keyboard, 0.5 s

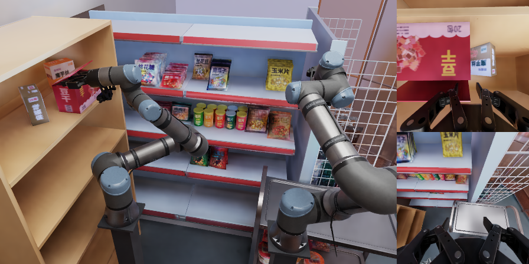R 487 614 1149, 7 87 48, 99 1 -16, 87. L -547 490 1154, -97 18 18, -18 0 -98, 51. Camera 1272, 0 54 84, 100 0 0

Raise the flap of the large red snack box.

L> a13 f2 w3 l1 x1
